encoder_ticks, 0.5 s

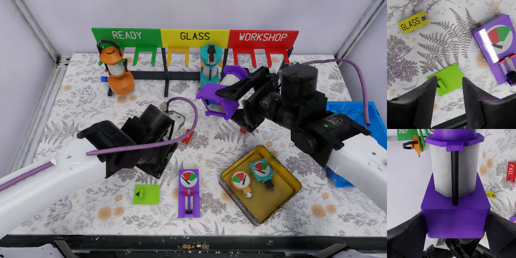R joints 23 80 61 -10 -13 72, 360 -75 242, 70 54 -47, -24 -43 -87, 68. L joints -42 86 64 -44 -5 -9, 248 104 114, 37 -20 -90, -51 -86 -2, 36. Camera 14 7 708, 50 0 -87, 1 -100 1
2304,2956,2740,1934,1906,2871,68,1569,3024,2772,1552,1989,1942,36

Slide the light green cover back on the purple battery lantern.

2304,2956,2740,1934,1906,2871,28,1642,3103,2791,1389,2033,1747,37
